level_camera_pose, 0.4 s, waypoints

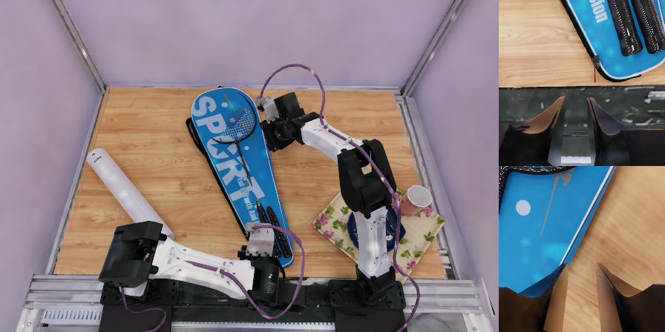R 82 924 621, -38 81 45, 80 4 60, 27. L 13 879 210, -2 75 66, 100 6 -4, 20. Camera 982, 0 86 50, 100 -1 0
R521731405462581545580504560027 L503720302498575566600506496020

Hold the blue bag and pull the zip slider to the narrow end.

R518712410452565559578501562030 L502716310502573568600503495020
